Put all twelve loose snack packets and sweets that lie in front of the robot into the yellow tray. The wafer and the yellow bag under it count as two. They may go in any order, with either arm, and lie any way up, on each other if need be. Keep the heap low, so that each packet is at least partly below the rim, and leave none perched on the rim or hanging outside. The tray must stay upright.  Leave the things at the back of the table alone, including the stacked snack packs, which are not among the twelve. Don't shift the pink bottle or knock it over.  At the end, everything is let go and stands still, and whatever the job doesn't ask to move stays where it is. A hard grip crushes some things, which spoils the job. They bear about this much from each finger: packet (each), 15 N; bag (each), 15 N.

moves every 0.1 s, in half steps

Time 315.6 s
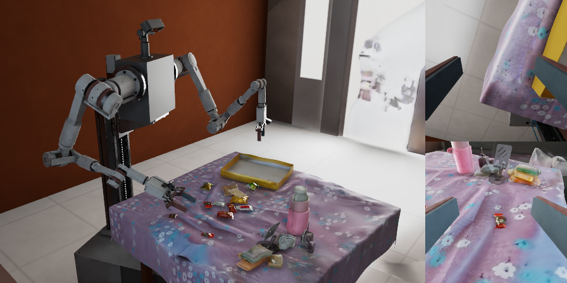C520 R483688594587536467466497406078e338665668 L568688782502600500468500405079e511668808

L495496487500500500495
R499500493 L488494473498500499495
R497500492 L476492440498504499490
R498502495 L465494413498508499490
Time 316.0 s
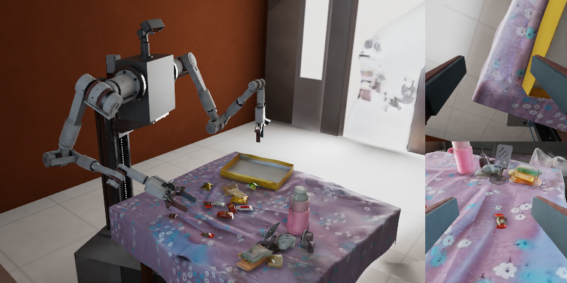C520 R483688594588536467466497406078e338665668 L565687773502600500467501405071e511668803

R500502496 L456494388496516498490
L451496379496520498490
L448496372496522498490
L449496374496524498493
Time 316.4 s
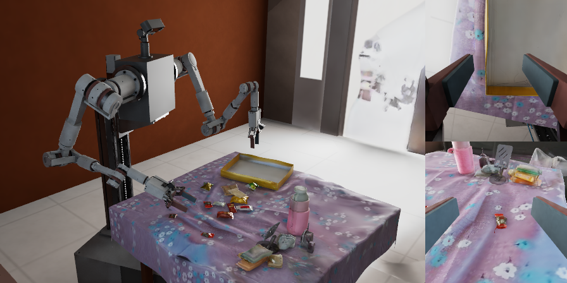C520 R483688594588536467466497406078e338665668 L555685748504600498454500411057e507667789

L448496372494528498500
L449494374495530496500
L449494374495530496500
L449496374494530498500e508476460
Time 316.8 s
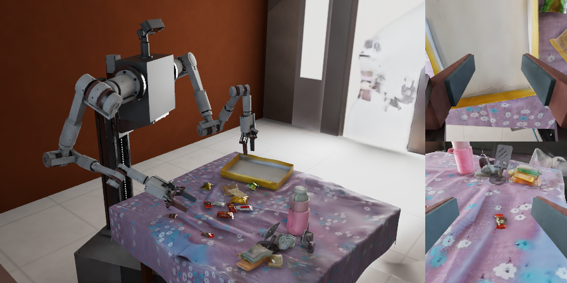C520 R483688594588536467466497406078e338665668 L545684720506600494437500423056e505664776

L447496373496530498500e518470462
L450494377497530497500
L449492374497528497500
L448494376496526498500e517454449
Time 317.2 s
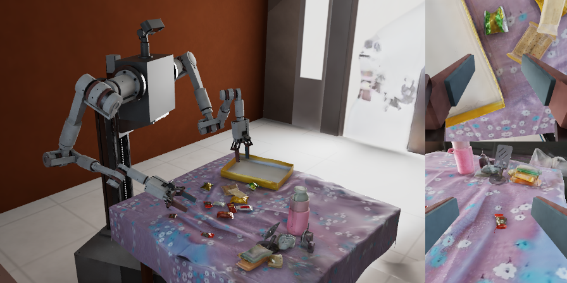C520 R483688594588536467466497406078e338665668 L535683693508599491422500437056e507657765

L450494381496522498500e524448454
L458496393499516497500
L462498410498512499500
L468502428497508501500e508462466
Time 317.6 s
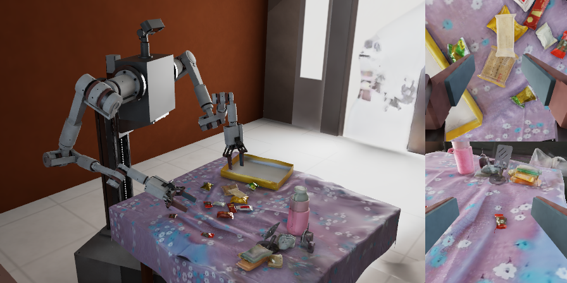C520 R483688594588536467466497406078e338665668 L527683671508599489416501445056e508647755

L479510452e517470485
L492514477
L493508491
L493502497
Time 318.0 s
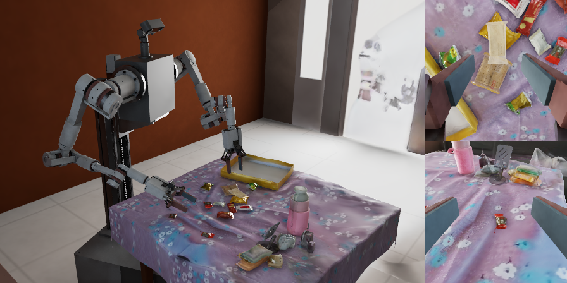C520 R483688594588536467466497406078e338665668 L526685667509599489416502446056e510644753

L494502498
L494502498
L494500499
L496500500
hold
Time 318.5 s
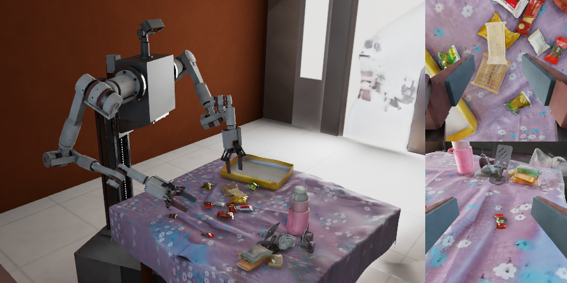C520 R483688594588536467466497406078e338665668 L526685667509599489416501446056e510644753

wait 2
L502514496500500500495
L505528493500500500495
L508554491500498500495
L511572489500494500495e503508512
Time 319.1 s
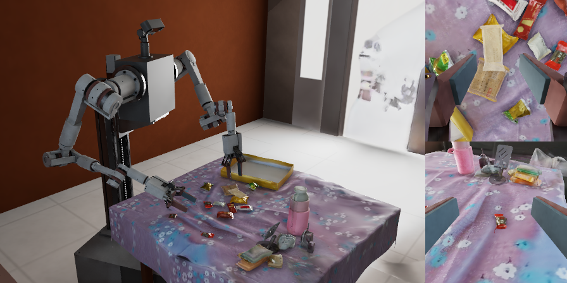C520 R483688594588536467466497406078e338665668 L526692664508599487416500446050e509646754

L510574491502494501495e502508510
L511568494503496499495
L505554493502498501495
L502544496500500500495
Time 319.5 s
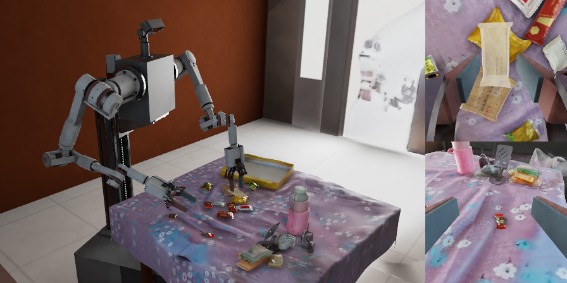C520 R483688594588536467466497406078e338665668 L528706663508599489418500443044e509648755

L503528497500500500495
L500520500500502500495
L500508500500500500495
L500502500500500500495
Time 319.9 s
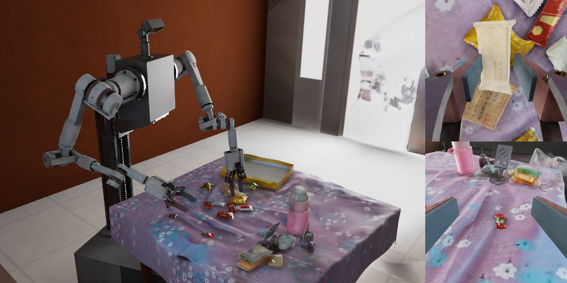C520 R483688594588536467466497406078e338665668 L528709662508599488417500444038e508648756

L500500500500500500495
L500500500500500500495
L500500500500500500495
L500500500500500500495
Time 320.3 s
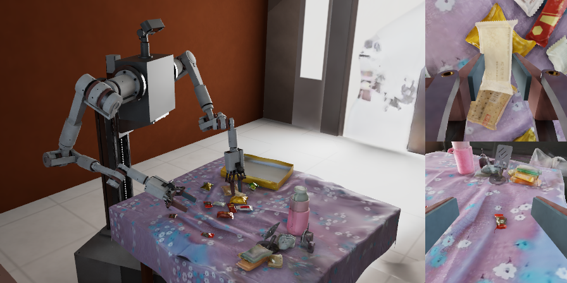C520 R483688594588536467466497406078e338665668 L528709662508599488417500444032e508648756

L500500500500500500495
hold
hold
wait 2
L500500500500500500495
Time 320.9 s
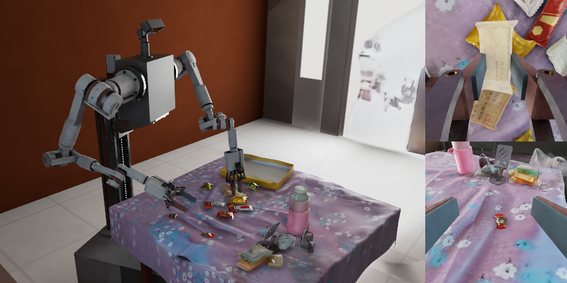C520 R483688594588536467466497406078e338665668 L528709662508599488417500444028e508648756

L500500500500500500495
hold
hold
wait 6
L500500500500500500495
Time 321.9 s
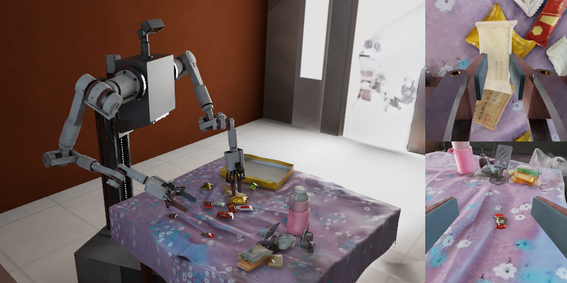C520 R483688594588536467466497406078e338665668 L528709662508599488417500444025e508648756

L500500500500500500495
hold
hold
hold
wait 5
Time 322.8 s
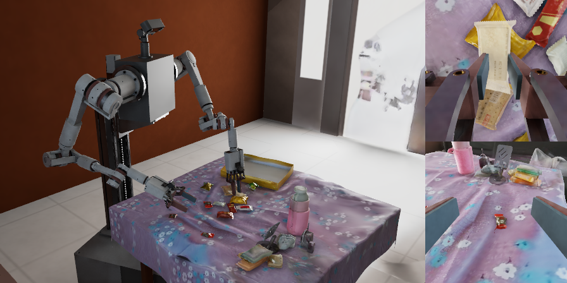C520 R483688594588536467466497406078e338665668 L528709662508599488417500444022e508648756

L499488502500500500534
L498476504500500500534
L499474502500500500524
L499476502500500500506
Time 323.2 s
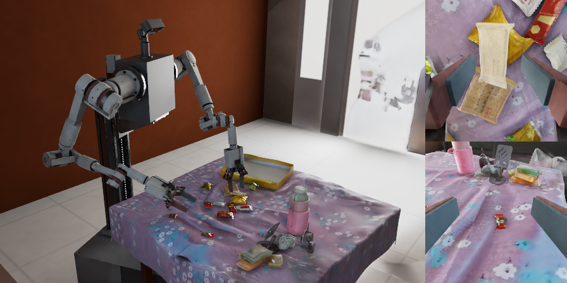C520 R483688594588536467466497406078e338665668 L528705663508599489417501444055e509648756

L498486499
L499496497
hold
hold
L505504504480508511495
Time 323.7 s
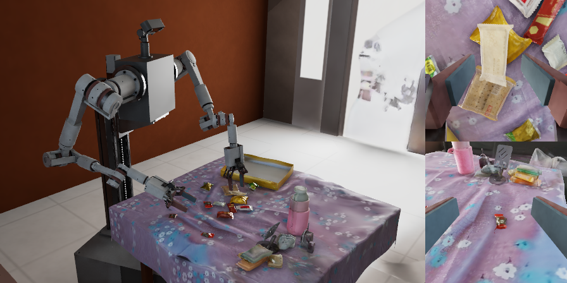C520 R483688594588536467466497406078e338665668 L528703662506599485416497446055e509649757

L509506510462518523495
L513522514470514520500
L510534507481508514500
L502528501491504507500
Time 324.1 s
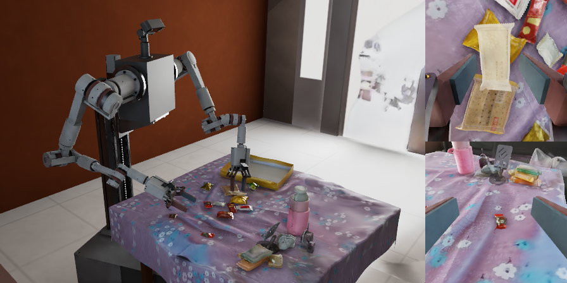C520 R483688594588536467466497406078e338665668 L529708663492594467413477456051e511657770

L499518497
L499510497e508496506
Le510494507
hold
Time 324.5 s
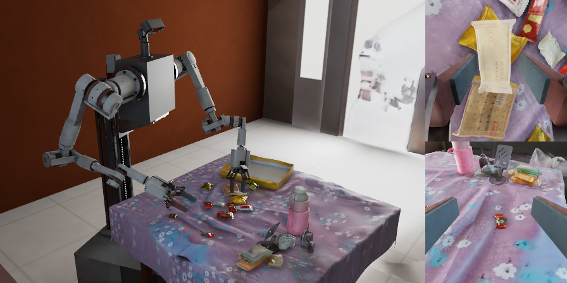C520 R483688594588536467466497406078e338665668 L529710663491594466413476457051e512657771

hold
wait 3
L502502501500500500495
L504502502500500500495
L504502502500500500495
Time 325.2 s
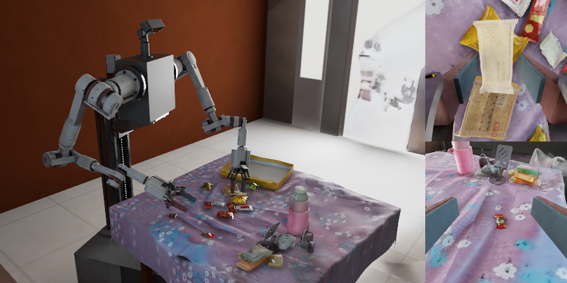C520 R483688594588536467466497406078e338665668 L529710663491594466413476456047e512657772

L502500501500500500495
L500500500500500500495
L500500500500500500495
L500500500500500500495
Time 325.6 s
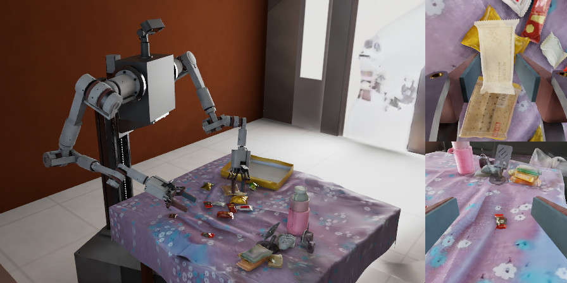C520 R483688594588536467466497406078e338665668 L529710663492594466413476456041e512657772

L500500500500500500495
L500500500500500500495
L500500500500500500495
L500500500500500500495
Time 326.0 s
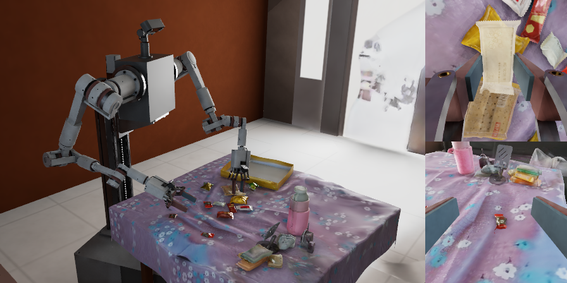C520 R483688594588536467466497406078e338665668 L529710663492594466413476456035e512657772

L500500500500500500495
L500500500500500500495
L500500500500500500495
hold
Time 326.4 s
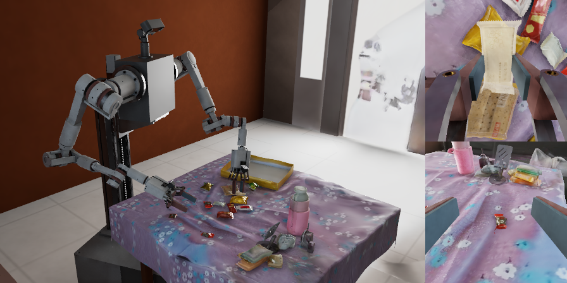C520 R483688594588536467466497406078e338665668 L529710663492594466413476456031e512657772

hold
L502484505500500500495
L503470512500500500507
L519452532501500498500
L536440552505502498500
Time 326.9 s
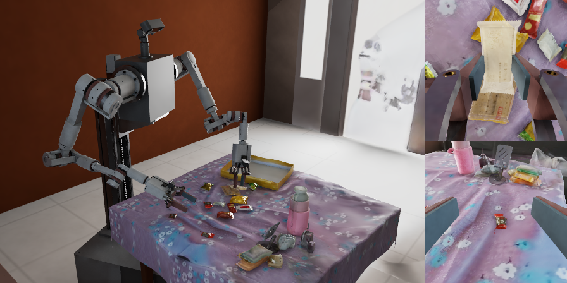C520 R483688594588536467466497406078e338665668 L532703669492594468413477456031e516655774

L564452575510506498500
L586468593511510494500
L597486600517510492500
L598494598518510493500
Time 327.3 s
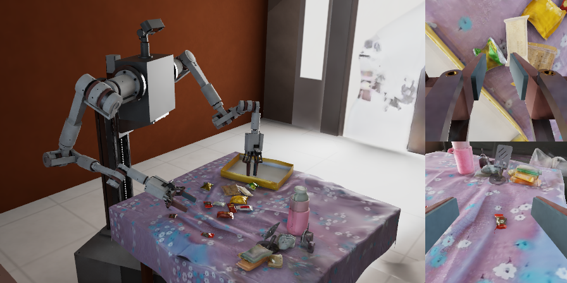C520 R483688594588536467466497406078e338665668 L549697688494597478409485461029e526649782

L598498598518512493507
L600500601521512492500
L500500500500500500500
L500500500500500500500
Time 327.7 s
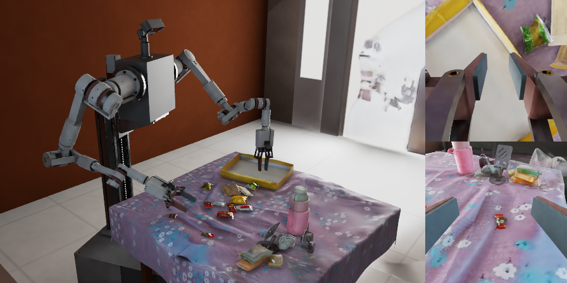C520 R483688594588536467466497406078e338665668 L560697699496599486407491465027e532644787

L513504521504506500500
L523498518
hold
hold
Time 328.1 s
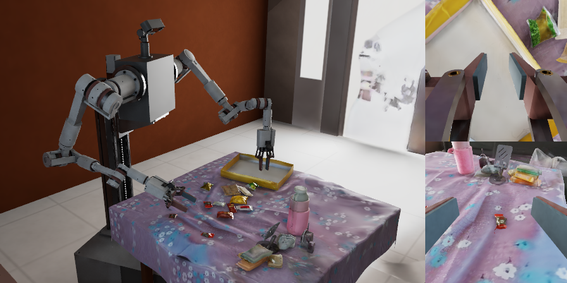C520 R483688594588536467466497406078e338665668 L563697703496599488406493465027e533643788

hold
L489498491500500500538
L480494481500500500538
L470496468503526497527
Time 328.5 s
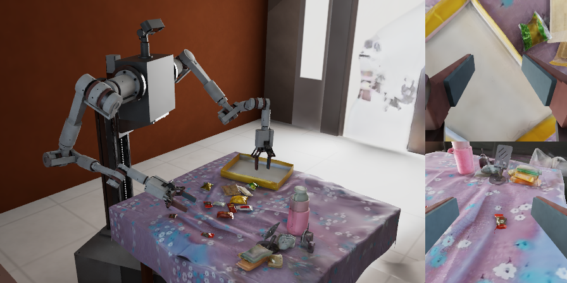C520 R483688594588536467466497406078e338665668 L560697699496599489405493469060e532643785

L463500458504550495508
L468498463505564493500
L475498472508574492500
L480500476508576492500e492484457
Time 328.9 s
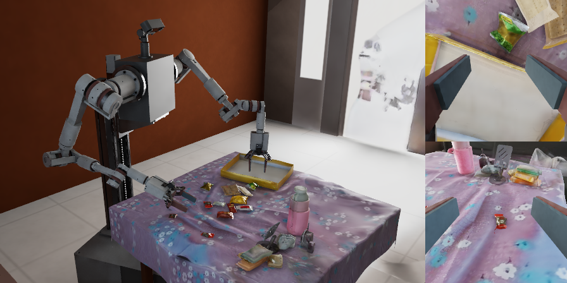C520 R483688594588536467466497406078e338665668 L554697693497600496402498520064e533637778

L480500476506576492500e484494456
L472504469505568493500
L467508464505562493500
L479512474503534497500
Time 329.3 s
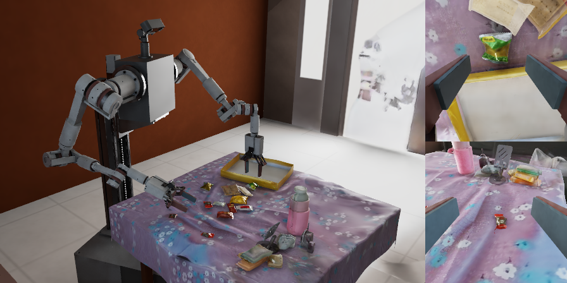C520 R483688594588536467466497406078e338665668 L548699687500600501422500563064e530635770

L487518486501508498500e471524477
L494510493e473528486
L491506496
hold
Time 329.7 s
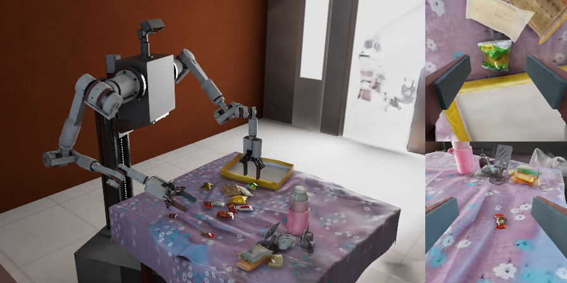C520 R483688594588536467466497406078e338665668 L547701685501600501423500564064e527638768

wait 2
L505512504500510500495
L508526508502522501495
L507544505502524501495
L508558508500524500495e479532504
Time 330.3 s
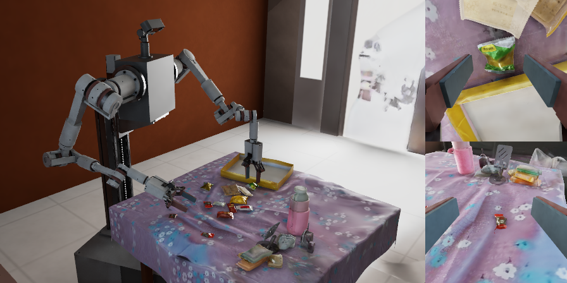C520 R483688594588536467466497406078e338665668 L549707686501600500435501576059e527639768

L502550505500512500495e471538501
L494544499499500502495
L498530499500500500495
L499518502502500501495
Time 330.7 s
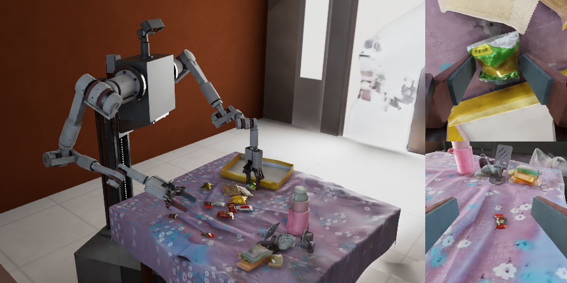C520 R483688594588536467466497406078e338665668 L549715687501600501437500577053e523644769

L499508502500500500495e486512496
L500502500500500500495e488512497
L496502498499500502495
L498500499500500500495
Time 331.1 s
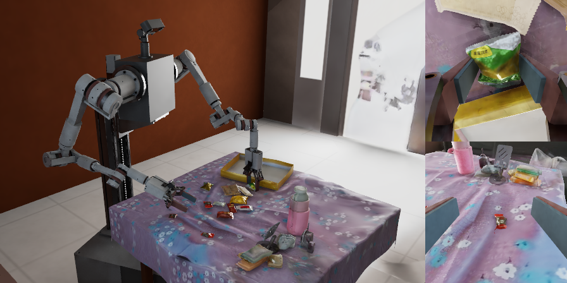C520 R483688594588536467466497406078e338665668 L549716687501600501437500578047e522645768

L500500500500500500495
L500500500500500500495
L499500502500500500495
L500500500500500500495
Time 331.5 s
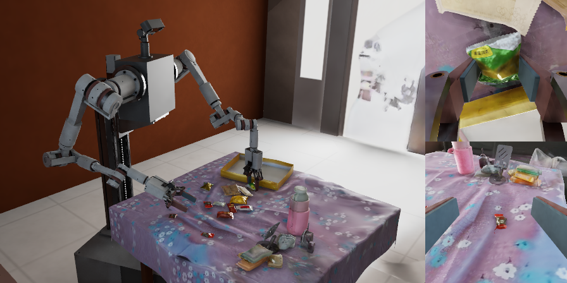C520 R483688594588536467466497406078e338665668 L549716686501600501437500578041e522645768

L500500500500500500495
L500500500500500500495
L500500500500500500495
L500500500500500500495
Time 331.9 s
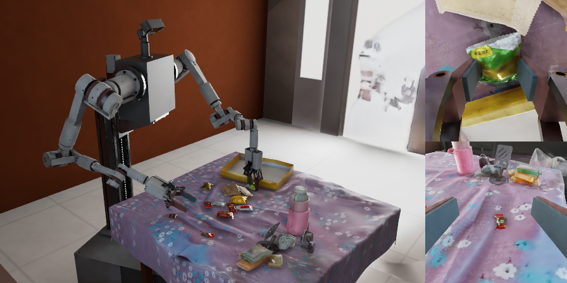C520 R483688594588536467466497406078e338665668 L549716686501600501437500578039e522645768

L500500500500500500507
hold
hold
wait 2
L500484500
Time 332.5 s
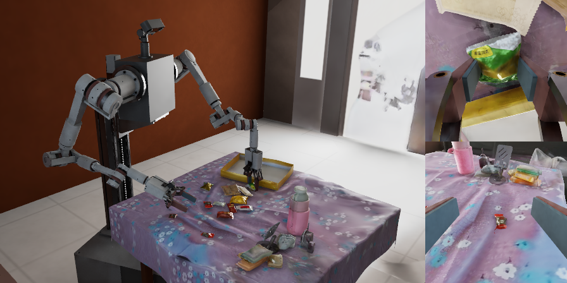C520 R483688594588536467466497406078e338665668 L549715687501600501437500578039e522645768

L500466500
L508436501500496500500
L517410505500494500500
L560428528498486499500
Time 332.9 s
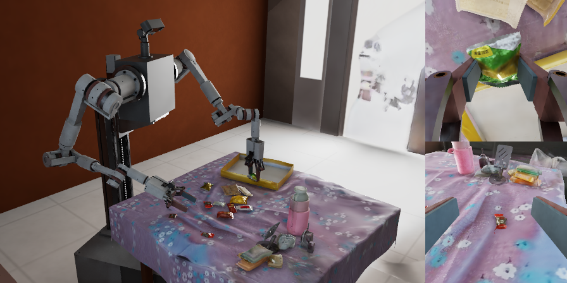C520 R483688594588536467466497406078e338665668 L552702688500600501434500575039e525641769

L597458552498480499500
L602480582501476498500
L592492602500474500500
L586498610500472500500
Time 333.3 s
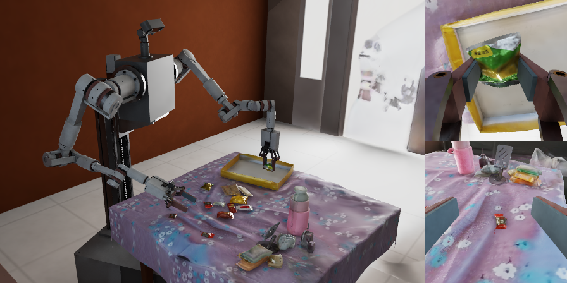C520 R483688594588536467466497406078e338665668 L572697706501600501422500562039e532639780

L578500609500474500500
L567518598500480500500
L556532583500484500500
L534544553500490500500
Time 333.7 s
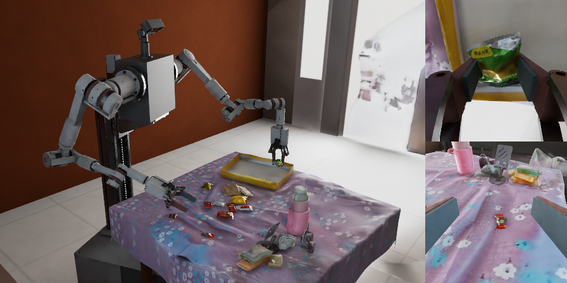C520 R483688594588536467466497406078e338665668 L585701725501600500414501550039e535641793

L517554527
L504544510
L498530504
L499514502
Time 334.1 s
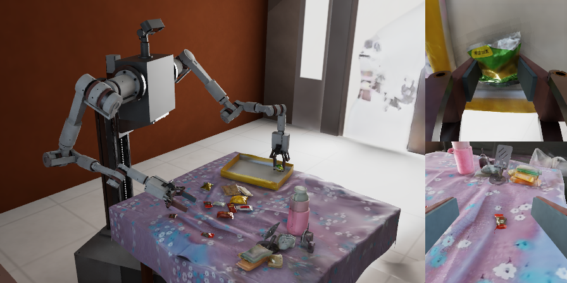C520 R483688594588536467466497406078e338665668 L586709727500600500413500550039e534643795

L499504502
hold
hold
L500498500500498500520
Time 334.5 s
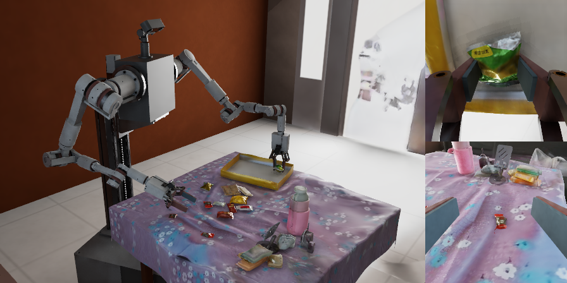C520 R483688594588536467466497406078e338665668 L586710727500600500413500549041e534643795

L500496500500498500520
L500484500500500500514
L500470500
L484454480501492503500
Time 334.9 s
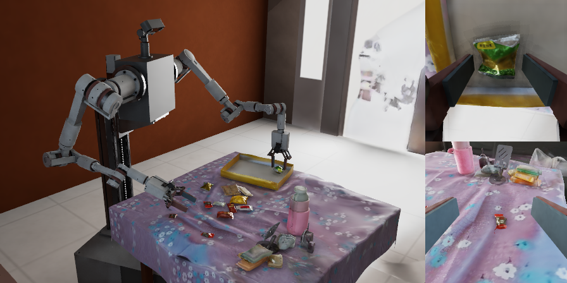C520 R483688594588536467466497406078e338665668 L585706727500600501412499548058e534643793

L469442461500486504500
L445452431500470511500
L425470410500454515500
L416484397498444519500
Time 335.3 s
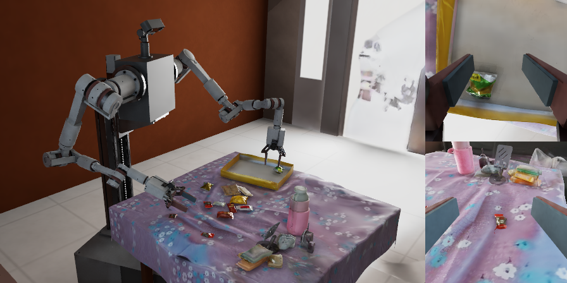C520 R483688594588536467466497406078e338665668 L573698712491600500403491522058e532640781

L415492399500436522500
L414494401501436522500
L414496401500438522500
L422498408498450519500e475496457
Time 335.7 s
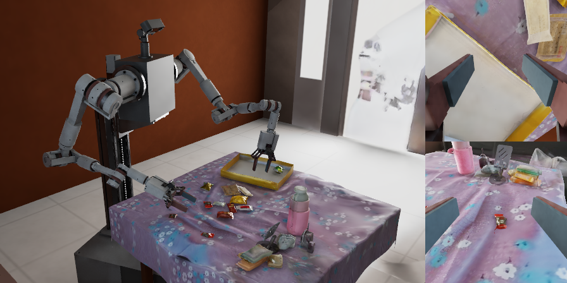C520 R483688594588536467466497406078e338665668 L555696691477597492406476475058e523640765

L425502416499460517500e483494469
L442504436501476509500
L453506452500488504500
L468510467501494503500
